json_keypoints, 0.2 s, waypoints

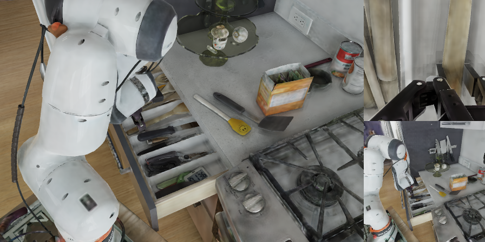R 387 229 -129, 14 -7 -99, -39 -92 0, 25. Camera -99 -367 762, 51 42 -75, 65 -76 1
{"arm": {"points": [369.9, 237.0, -10.2, 395.9, 249.9, -128.9, 378.1, 208.3, -128.6]}}

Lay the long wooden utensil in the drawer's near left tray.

{"arm": {"points": [370.7, 238.0, -8.5, 392.2, 239.7, -127.0, 384.4, 221.3, -127.0]}}
